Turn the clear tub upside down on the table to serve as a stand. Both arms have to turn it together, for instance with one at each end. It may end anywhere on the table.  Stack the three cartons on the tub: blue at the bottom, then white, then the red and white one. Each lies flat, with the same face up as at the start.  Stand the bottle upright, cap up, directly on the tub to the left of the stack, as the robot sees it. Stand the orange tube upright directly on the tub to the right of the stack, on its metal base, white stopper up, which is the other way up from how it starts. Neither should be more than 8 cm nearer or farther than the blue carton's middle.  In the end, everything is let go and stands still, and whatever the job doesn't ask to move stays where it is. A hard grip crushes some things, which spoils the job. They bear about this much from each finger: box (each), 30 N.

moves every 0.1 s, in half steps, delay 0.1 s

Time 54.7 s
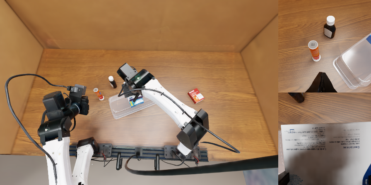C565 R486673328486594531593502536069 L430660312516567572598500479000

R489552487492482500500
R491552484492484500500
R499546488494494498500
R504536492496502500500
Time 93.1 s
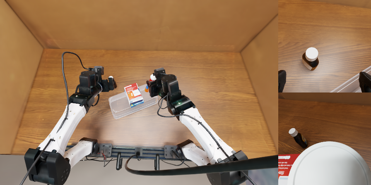C565 R508665337453553570587517546028 L448674346518566573598486489084

R498550502520468461500 L501540546492512539500
R498548502518472469500 L505534546498510528500
R498534500513478479500 L504524532501506518500
R498518500505488490500 L501522514499504510500
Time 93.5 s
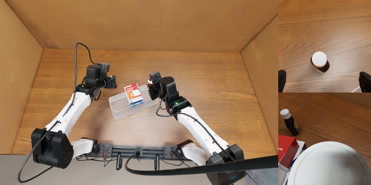C565 R508673337454556569582497557028 L448679353511572569599500484084

R496502502502494500500 L496524500496502506500
R494498504 L496528494494502502500
R494498504498498506500 L494534492492502502500
R496500502496498506500 L495540488490502501500
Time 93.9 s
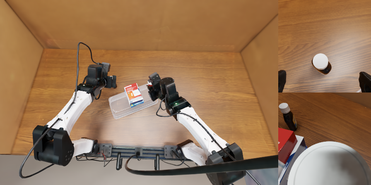C565 R508673337454556569581495558028 L448680353511572569599501483084

R496500502496500506500 L493544486490500501500
R496498502496500508500 L491548484488500501500
R496498502496500508500 L489554481486500501500
R496498502496500508500 L489552481486500501500
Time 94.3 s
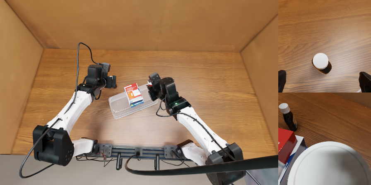C565 R508673337454556569581496558028 L448680353510572568599501484084

R496498502496500508500 L491550482488502501500
R496498502496500506500 L493546484488502501500
R496498502 L495544484488502501500
R496496502 L495542486490502501500
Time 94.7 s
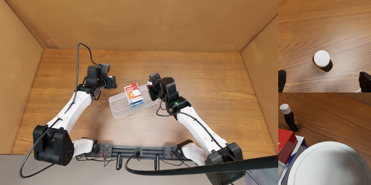C565 R508674337453557567582500558028 L448681352510573568599501484084

R498494502 L495542486490500501500
R498494504 L497534488492500500500
R498494504 L498518494
R500494504 L498506498
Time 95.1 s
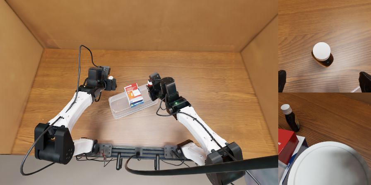C565 R508674337452557567582501558028 L447686350510576564599501483084

R500494502
R500492502
R498494502
R500494502
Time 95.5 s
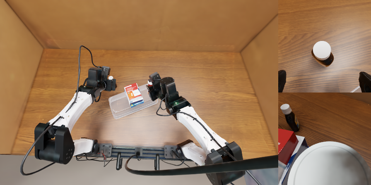C565 R508674337452556567582501558028 L447686350510576564599501483084

R500494502
R498494502
R498494502
R500494502
R500494502
R500496502
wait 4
R500506500
R500510500
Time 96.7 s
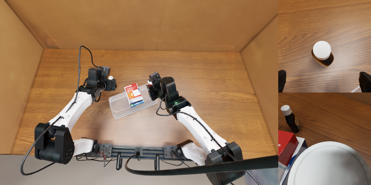C565 R508673337452556568582500558028 L447686350510576564599501483084

R500516498
R502526496
R504536494
R504542492494500496500
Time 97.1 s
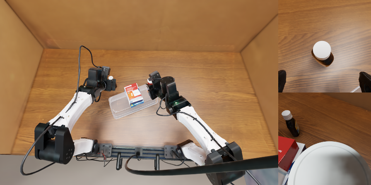C565 R507671339451552570582499558028 L447686350510576564599501483084

R505550488492500494500
R507558486490500495500
R507558486490500495500
R507560486490500495500
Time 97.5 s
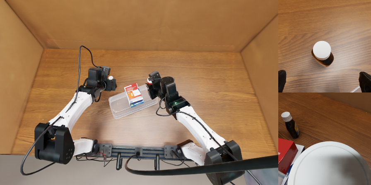C565 R507672339451552570582499558028 L447686350510576564599501483084

R507560484490500495500
R507556484490500495500
R507558484490500495500
R507558486490500495500
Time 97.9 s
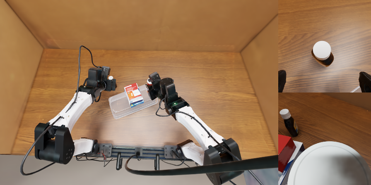C565 R507675339451551570582499558028 L447686350510576564599501483084

R507558484490500495500
R507552484490500495500
R507546484490500495500
R507542484490500495500
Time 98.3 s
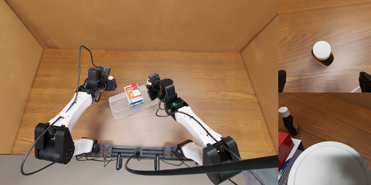C565 R507677339451552570582499558028 L447686350510576564599501483084

R507542484490500495500
R507542484490500495500
R507534486492500496500
R500500500500500500500
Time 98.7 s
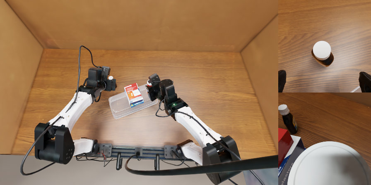C565 R507678339451552570582500558028 L447686350510576564599501483084

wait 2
R500496498
hold
R500496500500500500530 L503480524506500498495
R500496500500500500530 L507462550514500497495
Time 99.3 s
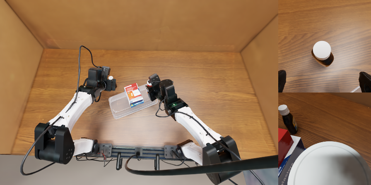C565 R507678339451552570582500558041 L447687350510576564599501483082

R500496500500500500516 L507460548514500497492
R518470499508504504500 L507464548514500497492
R536446496516510507500 L504478542510502497492
R534446496516508507500 L504484534508502498492
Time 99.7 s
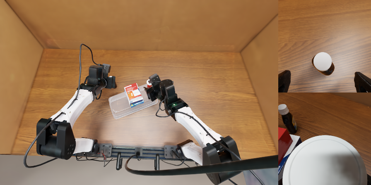C565 R509677338452551571583499556057 L447686356511574567599500484070

R525446487516506507500 L506490536506502498492
R521456477514504505500 L510494541508502498493
R526448464518504507500 L513502547508502498500
R534438458523504509500 L511506545506502500500
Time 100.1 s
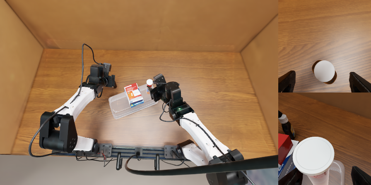C565 R513669335452543577584497554057 L448691359511574567599500484061

R535436454525504511500 L512500543506502500500
R531442454525504511500 L510494543508502500500
R518462467516502507500 L510484535508502498500
R513470473514500505500 L510482531508502500500
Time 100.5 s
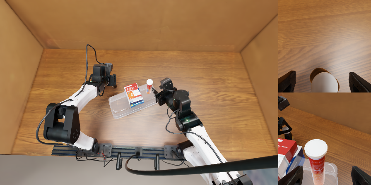C565 R518660328453529583586494551057 L448696363511574566599500484061

R515474477512502505500 L510480531508502498500
R507484482508500504500 L507488522506502500500
R497494490502498502500 L507494512502502500500
R492508496 L504498504
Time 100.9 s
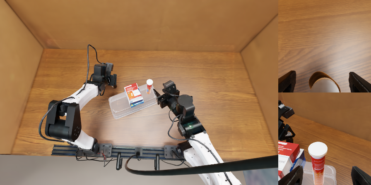C565 R520657326453525584586493550057 L448697364511574566599500484061

R490512497496496500500 L504502500500502500500
R490510497 L504508496496502500500
R488508497498494500500 L503514490
R486508497496494498500 L503520488494502500500
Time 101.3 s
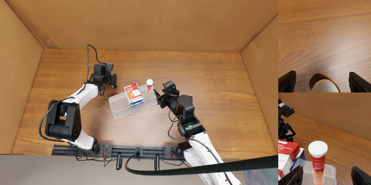C565 R519658326452526584586493551057 L448696365511573567599500484061

R486508495496494498500 L501522484492502500500
R486504495498494500500 L501518488494502500500
R488498495 L504512492
R488494495 L504510494
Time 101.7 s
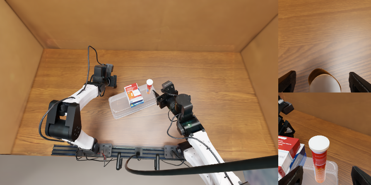C565 R519661326452529583586494551057 L448699363510575565599500484060

R490494495 L504506498
R490494495 L504506498
R492494496 L504506498
R494494496 L504504498
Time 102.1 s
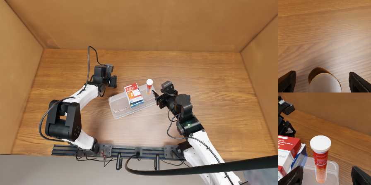C565 R518661326452529582585494552057 L448699363510575565599500484060

R496494498 L504502498
R496494498
R496494498
R498494498
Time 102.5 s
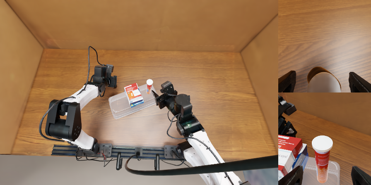C565 R518661326451529582585494553057 L448699362511576564599500483060

R498494500
R500494500
R500494500
R500496500
R500496500
R500496500
R500496500
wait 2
L500498502500500500495
L500498502500500500495
L500498502500500500492
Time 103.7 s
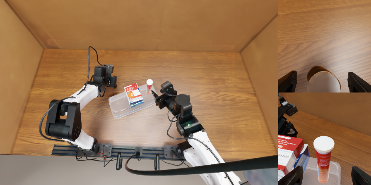C565 R517661325450529582584494553057 L448700362511576564599500483056

L500496502502500500492
L500496502502500500492
L500496502502500500492
L500496502502500500492
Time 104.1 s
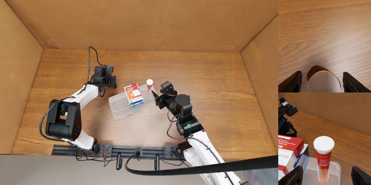C565 R517661325450529582584494553057 L448700362511576564599500483044

L500496502502500500492
L500496502502500500492
L500496502502500500492
L500496502502500500492
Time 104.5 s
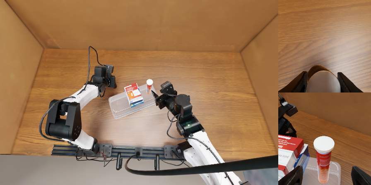C565 R517661325450529582584494553057 L448700362511576564599500483031

L500496502502500500492
L498498502500500500492
L498498502500500500495
L500498502500500500495
